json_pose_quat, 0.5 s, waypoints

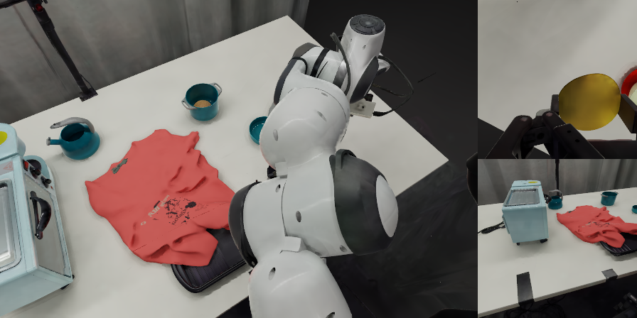R 457 -630 145, 1 -22 -97, 90 43 -9, 63. Camera 209 11 871, 38 -34 -86, -66 -75 0
{"arm": {"position": [0.457, -0.630, 0.145], "rotation": [0.062, 0.524, 0.844, -0.093], "gripper": 0.063}}

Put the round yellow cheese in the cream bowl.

{"arm": {"position": [0.595, -0.628, 0.127], "rotation": [0.120, 0.322, 0.929, -0.137], "gripper": 0.053}}
